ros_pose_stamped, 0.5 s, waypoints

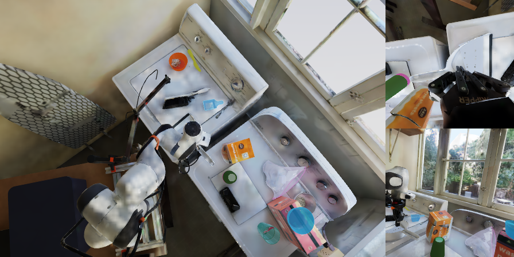R 355 291 104, -1 -3 -100, -30 95 -2, 4. Camera 320 123 1345, 4 19 -98, 98 -20 1
pose: {position: {x: 0.3550, y: 0.2912, z: 0.1039}, orientation: {x: 0.150, y: -0.989, z: 0.012, w: 0.008}}
gripper: {position: 0.0040}

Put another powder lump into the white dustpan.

pose: {position: {x: 0.3510, y: 0.3238, z: 0.0400}, orientation: {x: 0.124, y: -0.992, z: 0.000, w: 0.000}}
gripper: {position: 0.0003}
